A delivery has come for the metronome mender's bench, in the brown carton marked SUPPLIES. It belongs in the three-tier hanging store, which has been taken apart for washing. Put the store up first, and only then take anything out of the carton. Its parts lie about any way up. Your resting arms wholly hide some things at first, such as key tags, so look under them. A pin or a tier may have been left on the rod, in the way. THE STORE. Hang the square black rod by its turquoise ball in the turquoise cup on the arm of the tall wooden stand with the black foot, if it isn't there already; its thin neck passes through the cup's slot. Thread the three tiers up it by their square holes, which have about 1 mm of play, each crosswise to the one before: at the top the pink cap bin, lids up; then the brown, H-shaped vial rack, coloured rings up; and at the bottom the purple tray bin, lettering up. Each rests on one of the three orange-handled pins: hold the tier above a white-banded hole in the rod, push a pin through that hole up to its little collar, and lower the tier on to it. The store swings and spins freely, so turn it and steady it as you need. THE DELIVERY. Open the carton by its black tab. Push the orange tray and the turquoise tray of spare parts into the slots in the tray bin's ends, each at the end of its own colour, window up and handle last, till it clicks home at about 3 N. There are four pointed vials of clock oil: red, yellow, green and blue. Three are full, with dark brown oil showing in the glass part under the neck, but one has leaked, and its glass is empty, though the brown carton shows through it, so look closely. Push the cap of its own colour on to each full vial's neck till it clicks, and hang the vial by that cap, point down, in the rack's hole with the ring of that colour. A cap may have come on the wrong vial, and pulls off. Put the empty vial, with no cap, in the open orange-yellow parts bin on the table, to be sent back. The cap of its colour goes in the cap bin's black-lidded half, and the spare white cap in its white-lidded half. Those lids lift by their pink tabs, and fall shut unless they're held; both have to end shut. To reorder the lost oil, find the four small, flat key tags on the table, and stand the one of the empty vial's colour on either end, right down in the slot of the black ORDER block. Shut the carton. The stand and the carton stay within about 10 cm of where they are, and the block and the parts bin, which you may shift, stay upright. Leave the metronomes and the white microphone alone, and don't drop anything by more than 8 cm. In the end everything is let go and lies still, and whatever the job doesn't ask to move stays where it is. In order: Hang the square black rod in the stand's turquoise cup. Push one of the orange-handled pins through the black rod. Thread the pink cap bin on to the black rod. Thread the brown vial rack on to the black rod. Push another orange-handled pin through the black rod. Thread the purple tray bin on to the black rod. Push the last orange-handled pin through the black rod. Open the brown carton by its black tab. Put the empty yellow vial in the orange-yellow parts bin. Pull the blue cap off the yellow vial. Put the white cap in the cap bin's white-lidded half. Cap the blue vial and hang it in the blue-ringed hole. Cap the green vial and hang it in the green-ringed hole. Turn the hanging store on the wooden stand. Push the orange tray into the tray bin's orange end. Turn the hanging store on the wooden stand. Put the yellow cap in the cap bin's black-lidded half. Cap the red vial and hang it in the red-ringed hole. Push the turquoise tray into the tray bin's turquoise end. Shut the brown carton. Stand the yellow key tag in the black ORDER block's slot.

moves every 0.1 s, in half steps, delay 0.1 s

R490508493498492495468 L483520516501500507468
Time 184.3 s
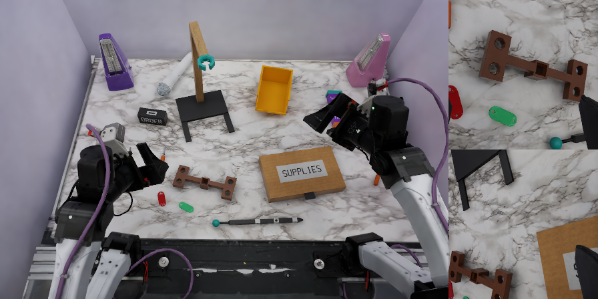C559 R566668373467547582580560498085 L460679348528551581589454498084

R481518484497482487468 L468540533502500514468
R473526478495474482477 L454558547501500521478
R475524479497476483500 L470546543503506517500
R471524477495472482500 L472536547509512518500
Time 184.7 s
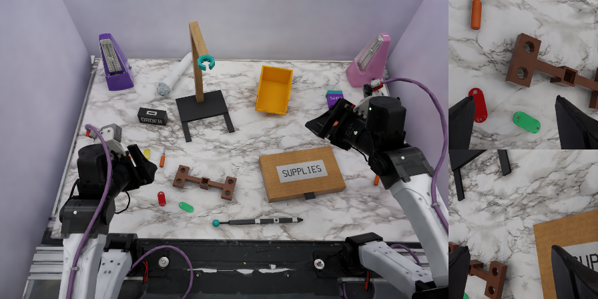C559 R564670371464549579582557502053 L454687351520556580591460505053

R470522474498470481500 L470530552514512521500
R467524472497466479500 L460536558515510523500
R467524472498466477500 L454542562514508525500
R469522473498466477500 L448540564515506528500
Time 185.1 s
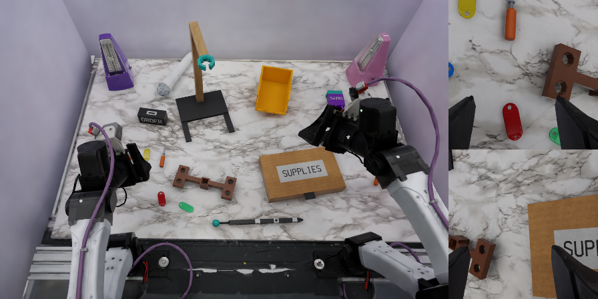C559 R560674368459554573586550511053 L448695356516559579595468505053

R470520474500466478500 L445538566517504529500
R478508482502474483500 L460518554518506522500
R479506483503476481500 L457518555519504525500
R478506482504474479500 L451520558520504528500
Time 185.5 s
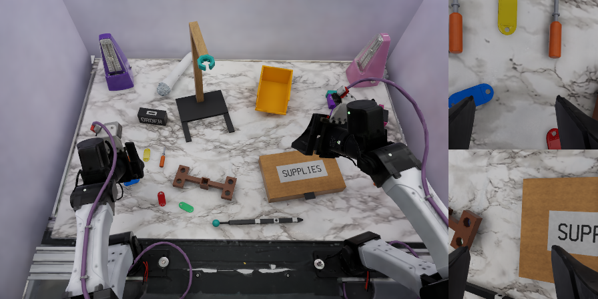C559 R556679364455561566588542521053 L441704363510561579597478505053

R478510482503472477500 L443530561519502529500
R475508483503472477500 L436536566518500531500
R477506484505472476500 L433538567515500532500
R477504484506472479500 L435530568519500534500
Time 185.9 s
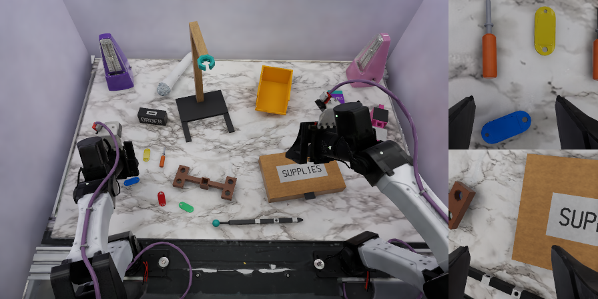C559 R552683360452567557588535533053 L434713369504561579599488504053

R472508479505466476500 L455498558523502525500
R469512478504462470500 L477474547525504517500
R463516475503458468500 L490460533522504509500
R462518472503456468500 L495466524517502506500
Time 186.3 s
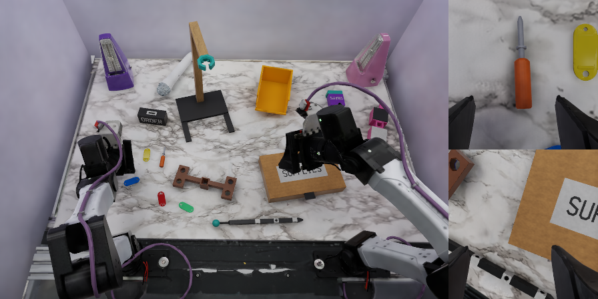C559 R547688355451573547584525547053 L428718375499559581600497503053

R467520472503458468500 L496474516513502504500
R467520472503458468500 L497476514512502504500
R466520474503456468500 L497476514512502504500
R466520474503456468500 L497478514512502504500
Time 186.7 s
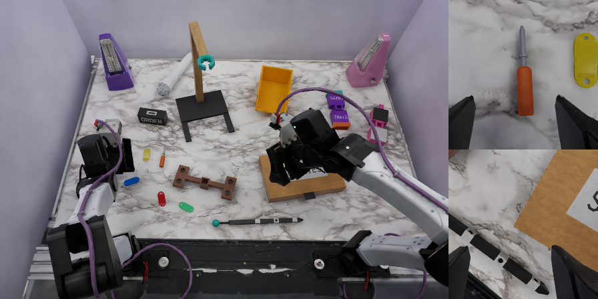C559 R541693349454582534575515565053 L428717376499558582600498503053

R466522474503456468500 L498480513509502504500
R467522472503456468500 L498484508507502504500
R465522471502456470500 L500490504
R467522472502456470500 L501494503
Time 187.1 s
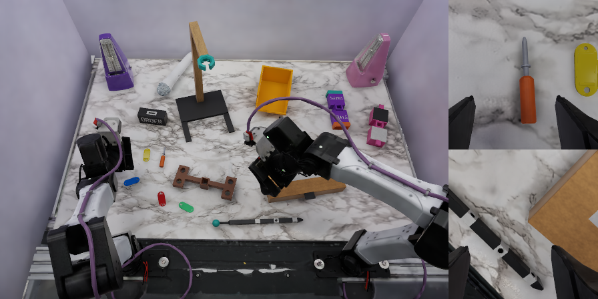C559 R535699344461589523560506580053 L428715377498554584600499502053

R467522472502456470500
R467522472502456470500
R465522471500456469500
R465524471500456469500
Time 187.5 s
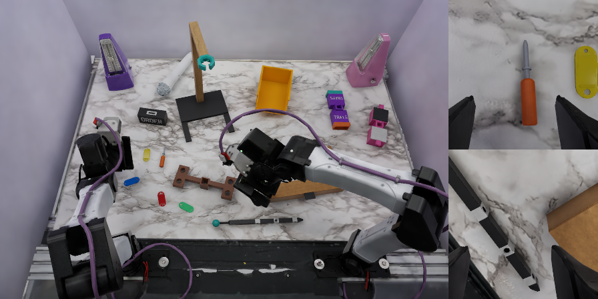C559 R528705338470595513541501591053 L428714377498554584600500502053

R467524472500456469500
R470526470501454467500
R474522471500456469500
R477518475499460470500
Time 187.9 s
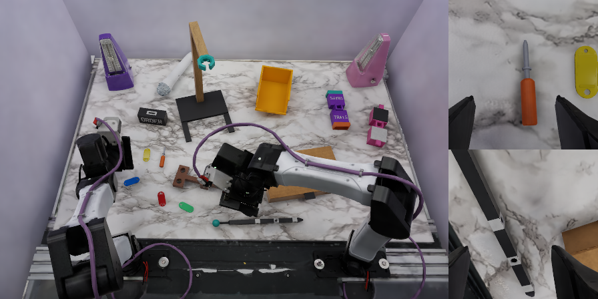C559 R522711333483598506521498598053 L428714377498554584600500502053

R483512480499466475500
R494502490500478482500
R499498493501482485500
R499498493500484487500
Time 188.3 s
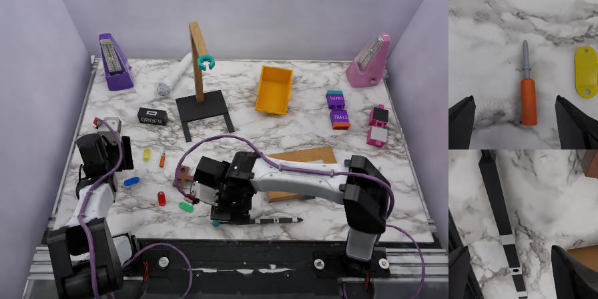C559 R518715330492600502506498600053 L428714377498554584600500502053

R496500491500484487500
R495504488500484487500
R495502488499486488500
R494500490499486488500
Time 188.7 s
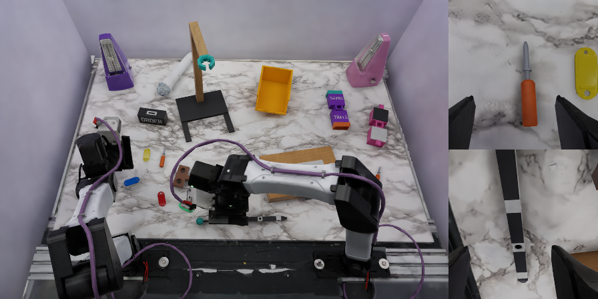C559 R517717328496600501500499600053 L428714377498553585600500502053

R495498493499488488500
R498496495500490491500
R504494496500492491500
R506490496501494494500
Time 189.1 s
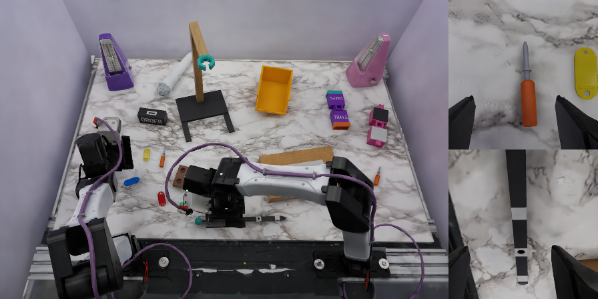C559 R515718327498600500496500600053 L428714377498553585600500502053

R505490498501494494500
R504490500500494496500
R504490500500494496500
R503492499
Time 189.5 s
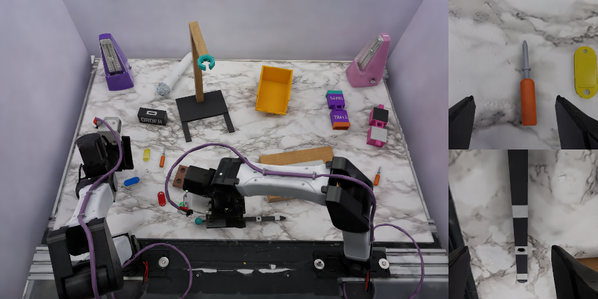C559 R515718327499600500495500600053 L428714377498554584600500502053

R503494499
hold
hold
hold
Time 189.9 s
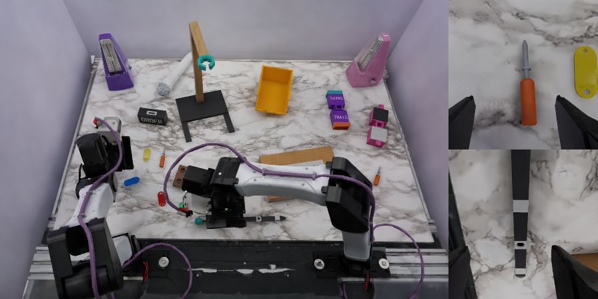C559 R516717327501600500493500600053 L428714377498554584600500502053

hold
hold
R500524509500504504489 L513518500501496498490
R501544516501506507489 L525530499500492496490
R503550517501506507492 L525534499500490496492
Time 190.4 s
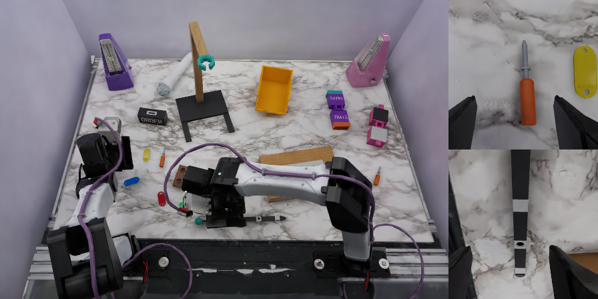C559 R516717327501600500493500600047 L429714378499554584600499502047

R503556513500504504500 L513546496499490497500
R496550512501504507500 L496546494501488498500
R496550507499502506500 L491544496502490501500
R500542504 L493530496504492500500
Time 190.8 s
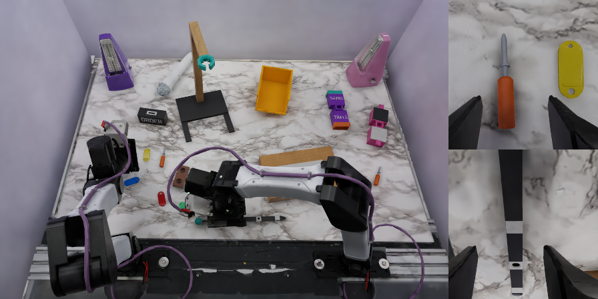C559 R516723328500600500494500600043 L432720377499556583600497503043

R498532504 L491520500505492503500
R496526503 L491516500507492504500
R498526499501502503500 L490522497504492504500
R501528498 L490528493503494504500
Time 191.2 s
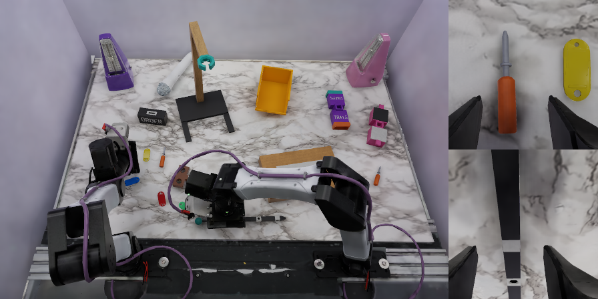C559 R515726329498600501494499600043 L432723378499555584600498503043

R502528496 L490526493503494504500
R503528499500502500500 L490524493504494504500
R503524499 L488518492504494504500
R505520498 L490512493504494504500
